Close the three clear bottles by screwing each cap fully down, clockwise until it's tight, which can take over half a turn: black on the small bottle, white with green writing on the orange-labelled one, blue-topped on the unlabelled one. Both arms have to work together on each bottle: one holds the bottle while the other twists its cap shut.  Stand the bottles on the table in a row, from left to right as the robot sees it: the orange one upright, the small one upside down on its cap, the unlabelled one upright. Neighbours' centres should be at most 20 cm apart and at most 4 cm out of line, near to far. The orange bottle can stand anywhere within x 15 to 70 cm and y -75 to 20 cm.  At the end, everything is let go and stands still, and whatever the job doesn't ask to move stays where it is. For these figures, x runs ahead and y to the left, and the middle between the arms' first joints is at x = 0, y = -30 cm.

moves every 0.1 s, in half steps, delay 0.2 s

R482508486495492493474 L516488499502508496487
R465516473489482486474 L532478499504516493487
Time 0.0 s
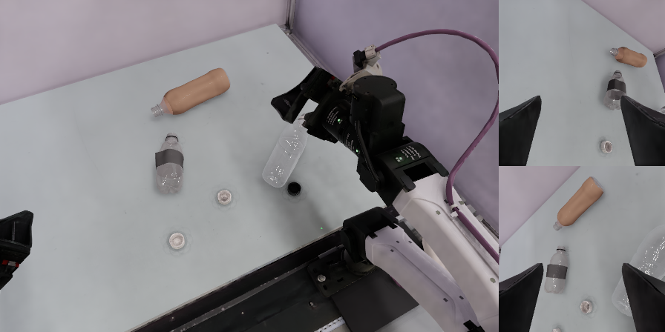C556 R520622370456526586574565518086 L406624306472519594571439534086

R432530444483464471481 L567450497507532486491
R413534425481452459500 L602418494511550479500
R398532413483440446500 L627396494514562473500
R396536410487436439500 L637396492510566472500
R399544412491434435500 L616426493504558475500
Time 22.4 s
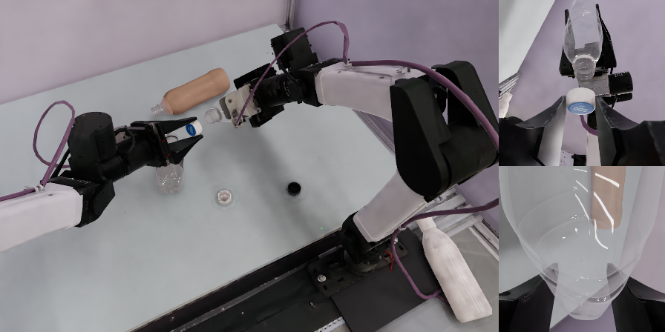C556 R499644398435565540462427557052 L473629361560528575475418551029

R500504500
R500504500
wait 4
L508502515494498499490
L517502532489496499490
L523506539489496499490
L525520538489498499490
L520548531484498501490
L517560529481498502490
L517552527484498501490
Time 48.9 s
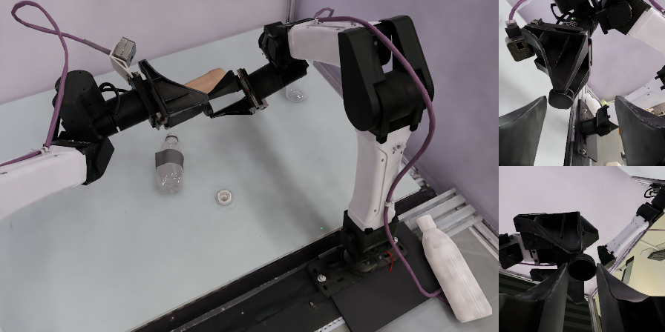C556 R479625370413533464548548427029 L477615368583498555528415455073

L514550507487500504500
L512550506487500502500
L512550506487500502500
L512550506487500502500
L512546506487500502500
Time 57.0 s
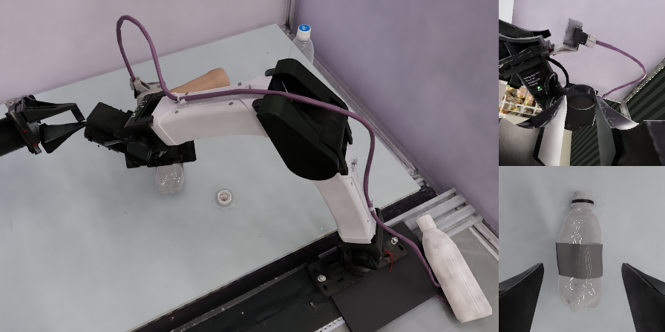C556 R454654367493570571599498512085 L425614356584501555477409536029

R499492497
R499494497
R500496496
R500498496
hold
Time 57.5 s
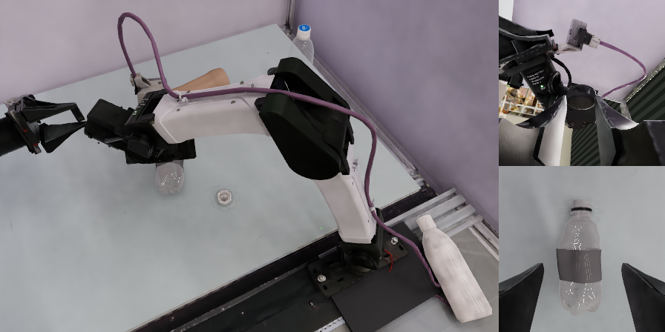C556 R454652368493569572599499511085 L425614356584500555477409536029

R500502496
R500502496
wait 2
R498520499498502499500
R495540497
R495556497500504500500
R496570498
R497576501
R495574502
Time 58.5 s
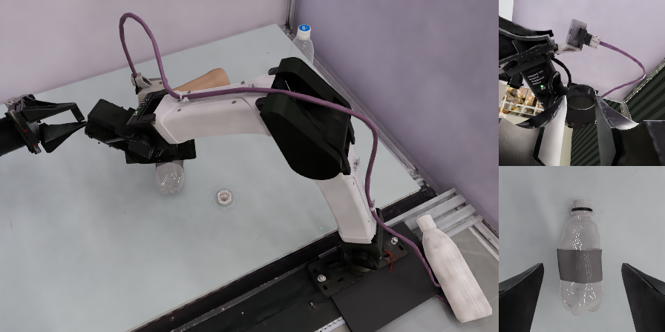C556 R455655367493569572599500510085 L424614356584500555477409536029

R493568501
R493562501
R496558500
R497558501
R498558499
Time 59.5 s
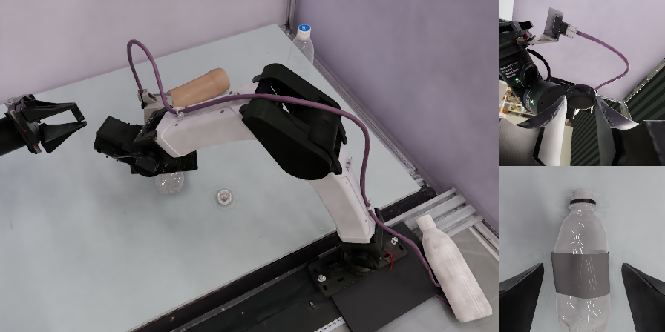C556 R454663368492569572600501510085 L424614356584500555477409536029

R501538498
R503540499498502495500
R504536497498502495500
R504524497
R501506498
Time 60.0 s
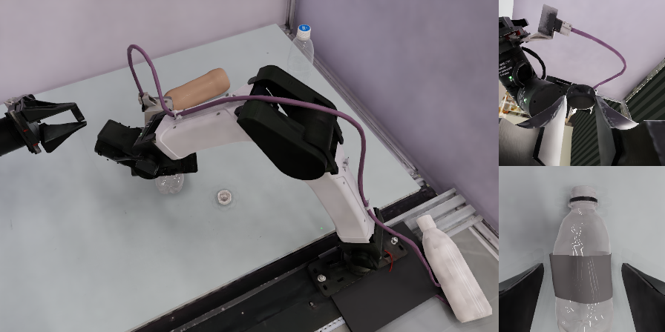C556 R454668368494569572600499509085 L424614356584500555477409536029

R497496501
R497494501
R499496502
R500496500
R500496500
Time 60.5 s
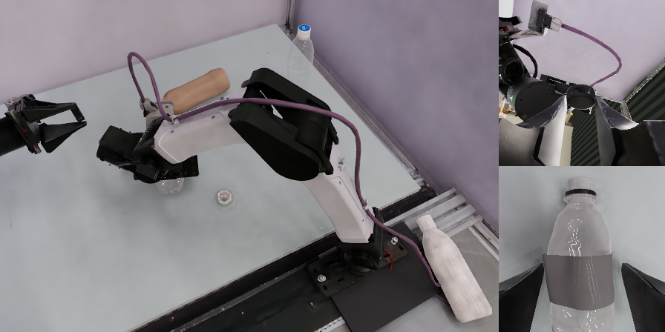C556 R454669368495569572600499509085 L424614356584500555477409536029

R500496500
R500496500
R500496500
R500496500
hold
R500496500500498500460
R500496500500498500460
R500496500500500500460
R500496500500500500460
R500496500500500500460
R500496500500498500460
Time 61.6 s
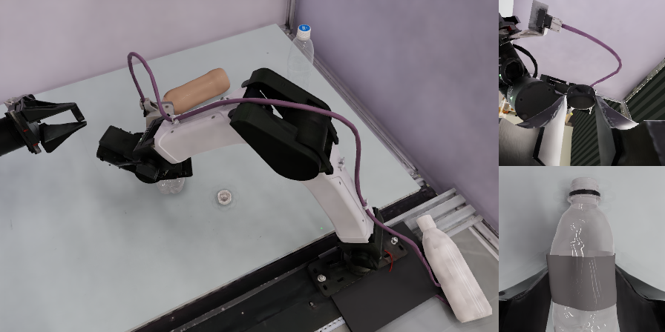C556 R454669368495569572600499509058 L424614356584501555477409536029

R500474500
R500452500
R502406501497494496490
R502362505495490493490
R512364515478464477490
R533394519459440458490
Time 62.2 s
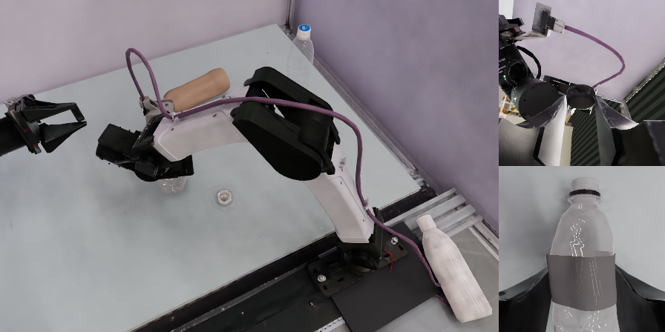C556 R454662367496570572599496510058 L424614356584501555477409536029

R560450520445414442490
R572488517437398438490
R567504505436382446490 L512512506
R554504496435370460490 L527522514
R539498498440362480490 L557550529
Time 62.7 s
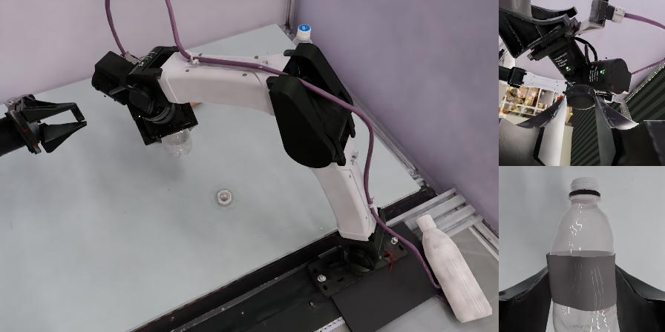C556 R463646376489588547581481555058 L425614356584501555477409535029

R533498501445358494490 L587578545
R528496503453358512490 L608600556
R520488506460358529490 L610604562
R511480506472360549490 L586568556502494501490
R503468506480364564490 L562530550508492502490
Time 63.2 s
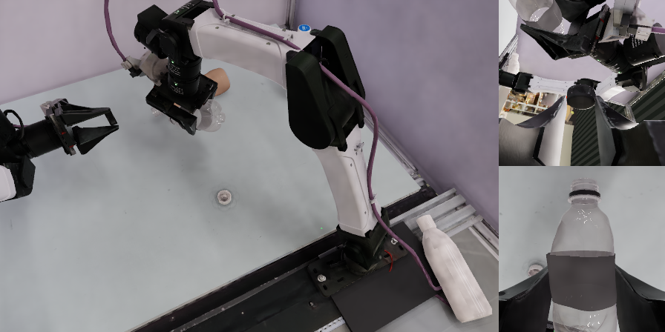C556 R472644380475596512529496596058 L440626363585502552478411539029

R494458508493374578490 L530502534511492501490
R488446505501384589490 L511496522511492501490
R480444499508404585490 L503506511504494500490
R478444491509424579490 L502512505
R474454480504448558490 L503512504
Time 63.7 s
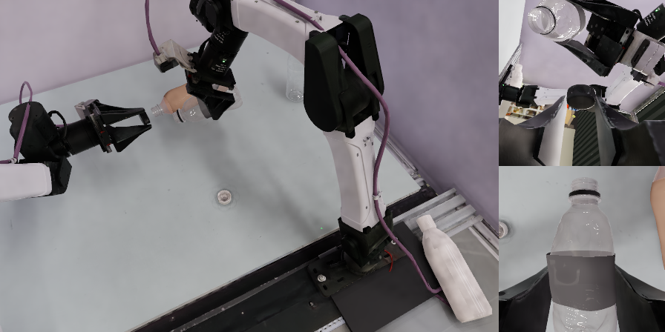C556 R477639388445582481461495592058 L448629369584502555478409536029

R475462474498466542490 L504512502
R476466472495478531490 L504512502
R483470473492486525490 L504510500
R484472474490490520490 L504506500
R487474473488494519490 L504502497
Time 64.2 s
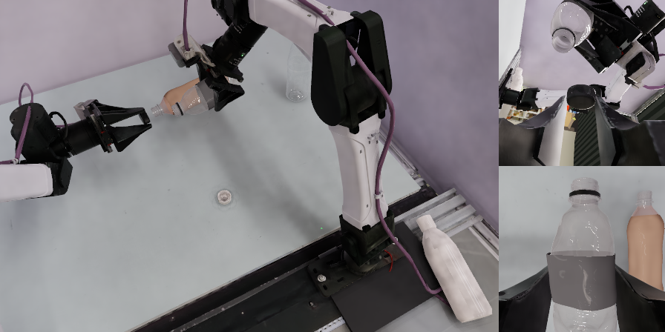C556 R476637389438574475447484584058 L448630369583501556478409535029

R488476476489496517490
R488478480491496513490
R489482486493498510490
R493490492495500506490
R494494499
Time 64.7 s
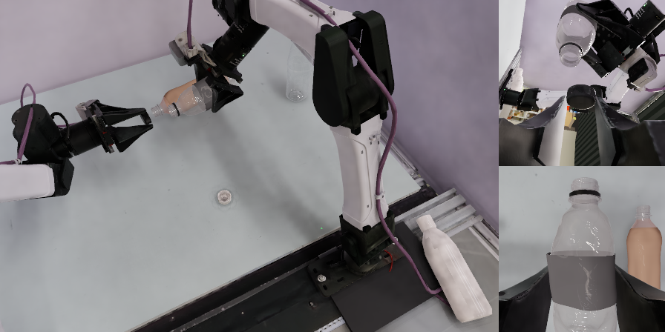C556 R475635386435570470446485583058 L448630369583501555478409535029

R496496503
R498498504
R500498504
R500498504
R500498504
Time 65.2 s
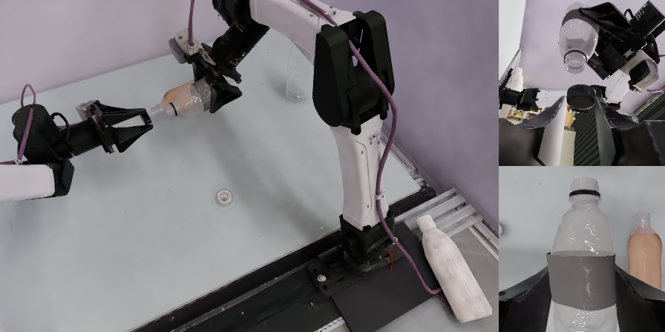C556 R474634385433568469446485583058 L448630369583501555478409535029

R500500504
R500500504
R500500504
hold
L514504507498502499490
L526508516497504496490
L535510520497506496490
L537504524499506497490
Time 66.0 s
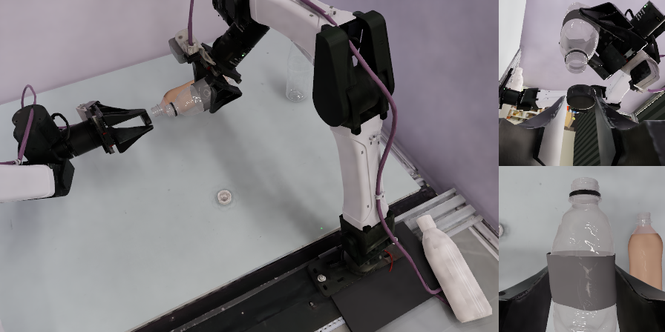C556 R474634385433568469446485583058 L450633369584502554478410538029

L530490525
L525480526507500499490
L522480527505498498490
L522486527
L519488524
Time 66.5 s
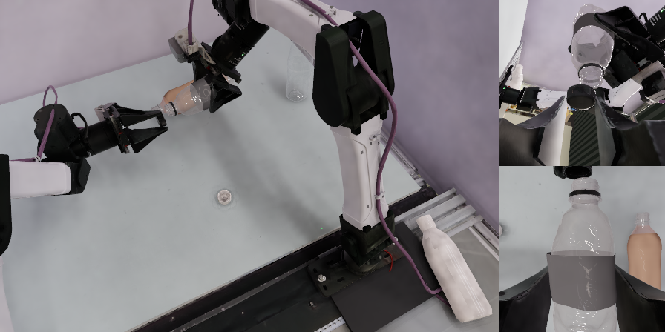C556 R474634385433568469446485583058 L456634372586501552478411539029

L516488522
L511486517
L511488514
R497498496 L511490510
L509490509
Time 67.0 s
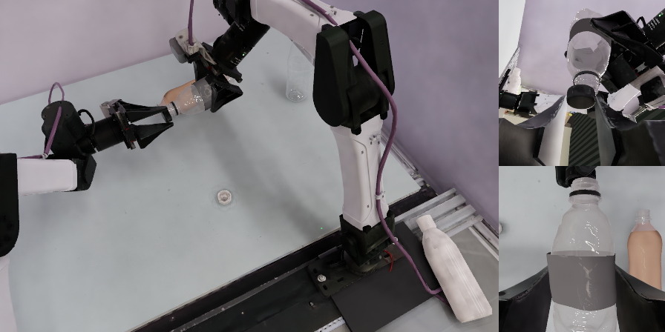C556 R474634386434569470447485583058 L457633374585501553477411539029

L509490509
L509492509
L510494507
L508498502
hold
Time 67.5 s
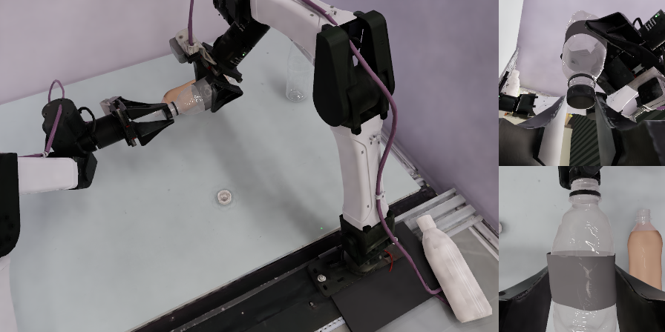C556 R475634385434569470447485583058 L458632375585500553477410538029

hold
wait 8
L507498504515500510490
L515498510529500517490
L513500509566500541490
L511502506601498561490
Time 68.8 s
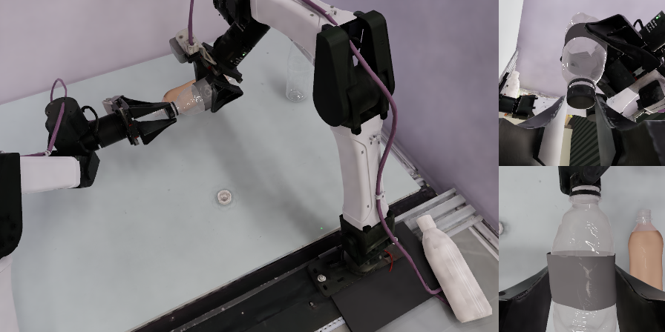C556 R474634386433568470447485583058 L459632376585501553481407532029

L510504503627498577490
L509504500640498586490
R497500496 L507500499644496591490
R497500496 L505500498650496594490
R497500496 L505498498653496595490
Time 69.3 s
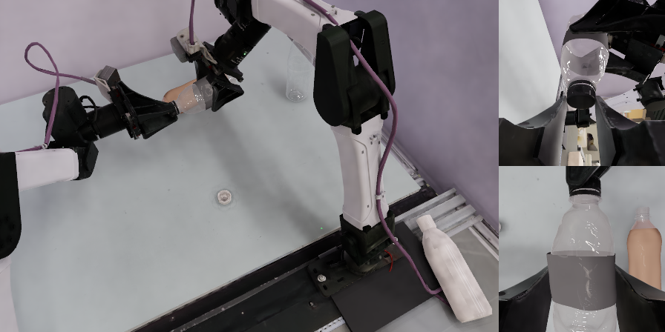C556 R475634386434569471447485583058 L460633377585500553521409466029

R497500496 L505498498657496597490
L505498498660496599490
R500500496 L508500497668498603490
R503502495494502499490 L509498496636502584490
R504502493494502499490 L509496496603502562490
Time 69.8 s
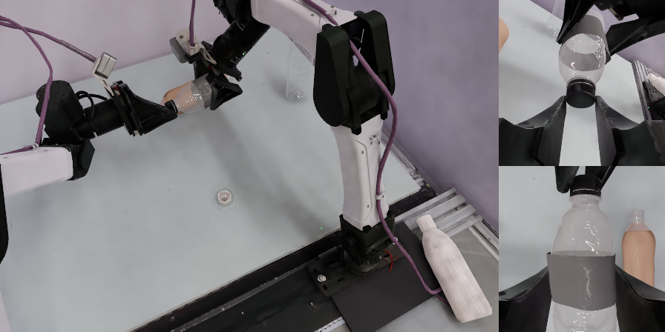C556 R474634387433569471446481582058 L459633377584500555551463422029

R503502495494502499490 L509492496573502542490
R503500495494502499490 L511488497545502526490
R503500495494502499490 L510486494532502517490
R501500494 L511486492523502512490
R501500494 L511486492519502507490
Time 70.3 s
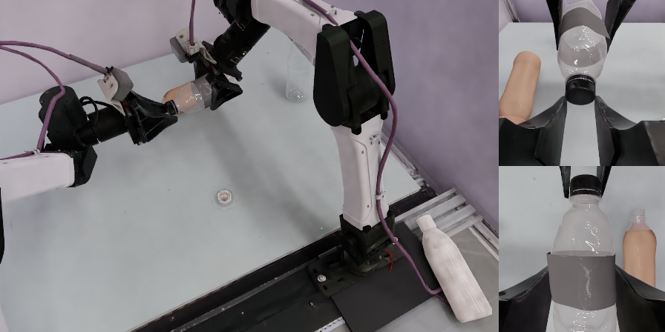C556 R474634387433569471447483583058 L459634377584501554554507416028

R500500496 L510484494517502507490
L509484496513500505490
L506484497510500503490
R496500503 L505484498506500501490
R495500504 L504484500
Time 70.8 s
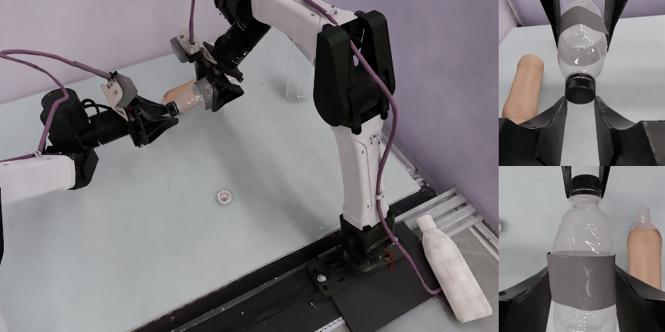C556 R475634386434569470447485583058 L460635376584502554553513416027

R495500504 L506486501
R496502503 L506486501
R496502503 L504488500
R496502503 L505488498
R497502501 L505488498
L504490500539502520490
L504490500574502543490
L504490500608502565490
R500504500 L506488497625502576490
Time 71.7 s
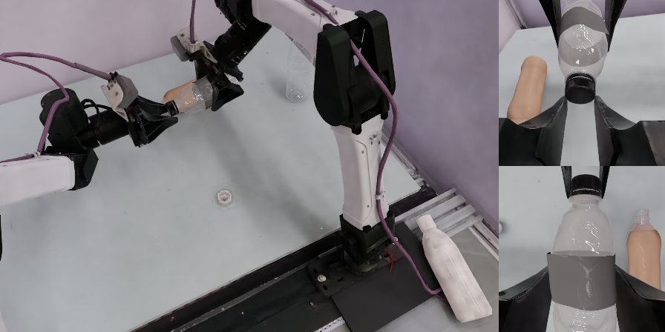C556 R475634386433568470447485584058 L459634377584501555553526419026

R498504504 L509486496634504581477
R495504506506496501490 L514482494636506582500
R495506509509496500490 L512478495637506583500
R497506510509498500490 L514480494639508584500
R499508511510498498490 L517482493639508584500
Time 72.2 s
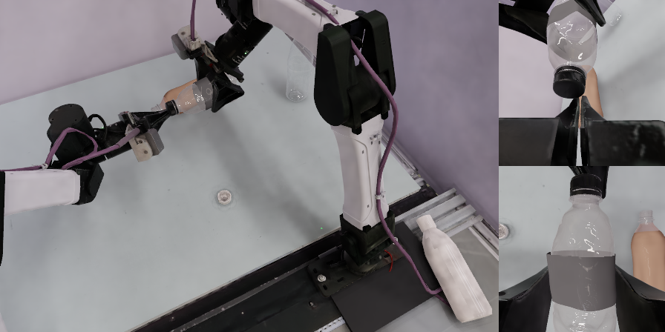C556 R475633384432566468448488585058 L458635377582503557517594470000

R501510512509498496490 L520488492641510584500
R502512510509498496490 L523492487606512562500
R502512510509498496490 L523496485568512538500
R502512510509498496490 L524498483537514519500
R502512510509498496490 L524500483520516508500
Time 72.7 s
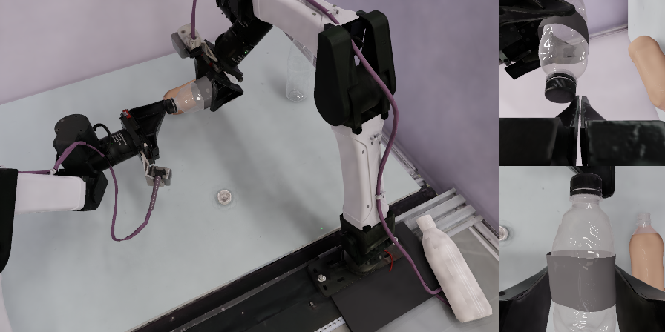C556 R475633385432566468448487585058 L457633379581502559477594527000

R502512510509498496490 L524502483513516505500
R502512510509498496490 L523502485509516500500
R502512510509498496490 L523504485507516499500
R501512512509498496490 L523504485505516498500
R501512512509498496490 L522504484505516498500
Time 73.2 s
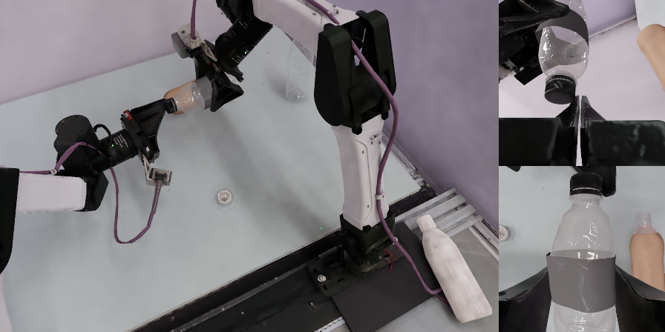C556 R475633384432566468448488585058 L457632379581502559473590533000

R502512510509498496490 L523506485505516498500
R502512510509498496490 L523506485505516498500
R501512512509498496490 L523506485504516500500
R501512512509498496490 L523508485504516500500
R501512512509498496490 L523508485503516499500
R501512512509498496490 L499506479501510498500
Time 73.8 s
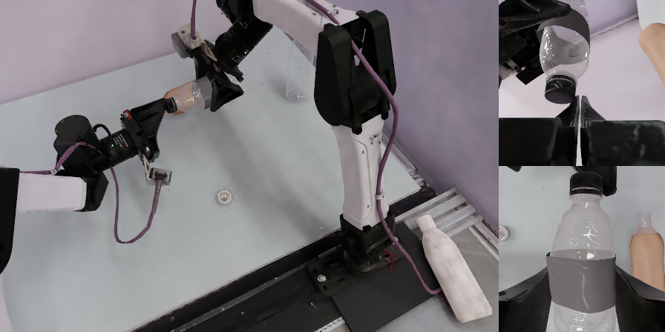C556 R475633384432566468448488585058 L457632379581502559473590535000

R501512512509498496490 L475502474501504498500
R501512512509498496490 L476500463484508487500
R502512514511498497490 L479498458465512475500
R508510520511502497490 L486496461454514467500
R512512524509504496490 L493496462450516465500
